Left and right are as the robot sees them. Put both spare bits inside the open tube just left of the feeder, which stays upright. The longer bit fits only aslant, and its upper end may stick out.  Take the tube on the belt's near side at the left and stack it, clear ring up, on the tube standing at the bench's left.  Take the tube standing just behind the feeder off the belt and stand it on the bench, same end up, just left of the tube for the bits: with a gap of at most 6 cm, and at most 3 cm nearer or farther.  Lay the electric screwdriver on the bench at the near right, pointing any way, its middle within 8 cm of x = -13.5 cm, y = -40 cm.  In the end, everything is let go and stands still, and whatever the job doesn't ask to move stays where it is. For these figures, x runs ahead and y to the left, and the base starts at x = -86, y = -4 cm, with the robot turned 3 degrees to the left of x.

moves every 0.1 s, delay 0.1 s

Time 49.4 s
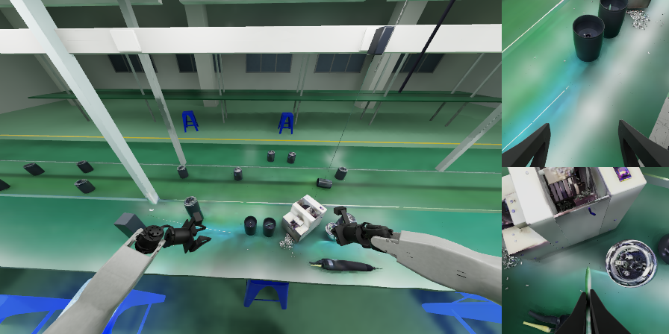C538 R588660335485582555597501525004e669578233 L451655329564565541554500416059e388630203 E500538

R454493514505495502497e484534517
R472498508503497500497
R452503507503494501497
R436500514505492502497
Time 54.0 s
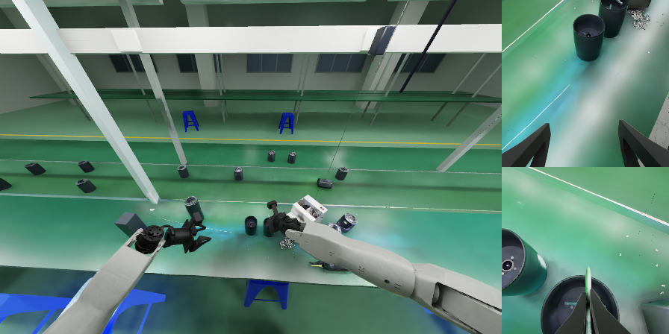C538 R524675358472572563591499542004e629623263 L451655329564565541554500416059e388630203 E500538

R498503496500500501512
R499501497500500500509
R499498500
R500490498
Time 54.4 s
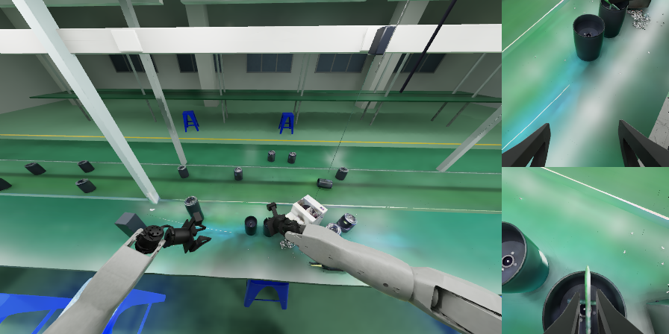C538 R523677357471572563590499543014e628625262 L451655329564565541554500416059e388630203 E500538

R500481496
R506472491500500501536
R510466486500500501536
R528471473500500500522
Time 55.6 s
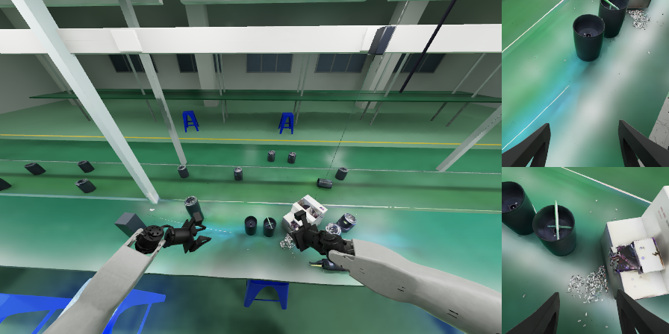C538 R548659333472573563591498542049e653608241 L451655329564565541554500416059e388630203 E500538

R498498500
R499498499
hold
hold
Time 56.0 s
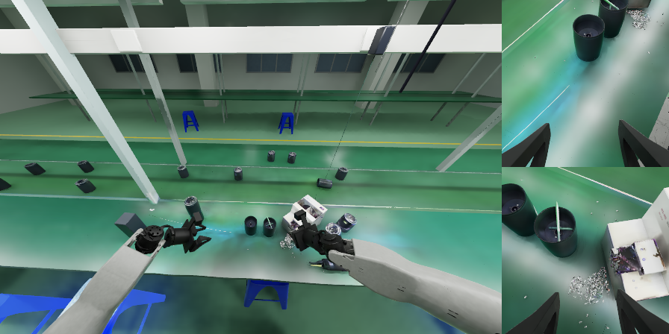C538 R547659334472572563591499542049e653608241 L451655329564565541554500416059e388630203 E500538

hold
hold
hold
hold
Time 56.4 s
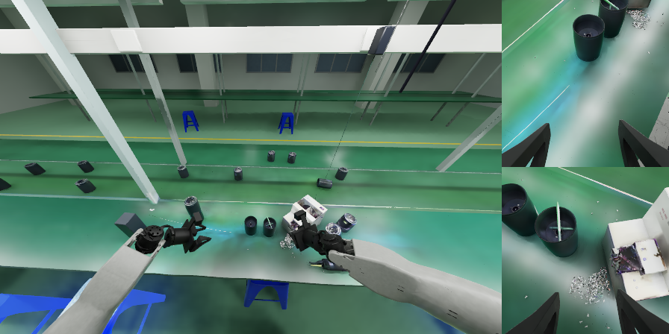C538 R547659333472572563591499542049e653608241 L451655329564565541554500416059e388630203 E500538

hold
hold
hold
hold
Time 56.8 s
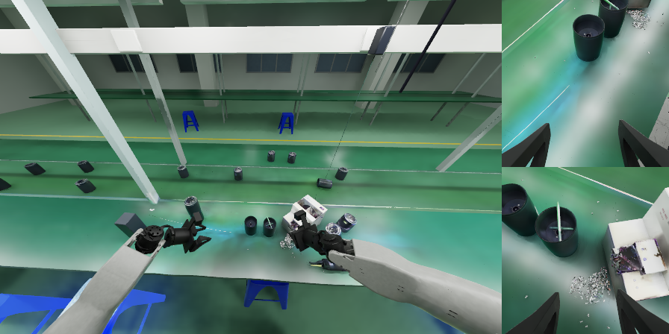C538 R547659333471572563591499542049e653608241 L451655329564565541554500416059e388630203 E500538

hold
hold
hold
hold
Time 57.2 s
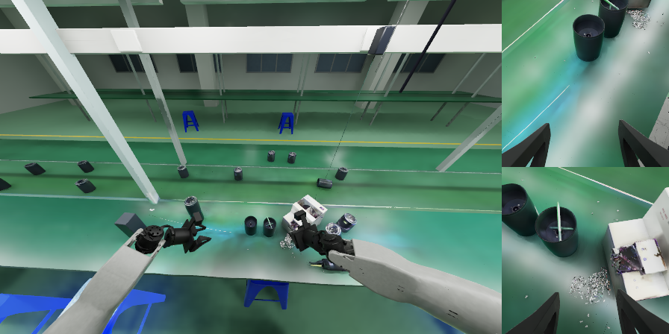C538 R547659333471572563591499542049e653608241 L451655329564565541554500416059e388630203 E500538

done
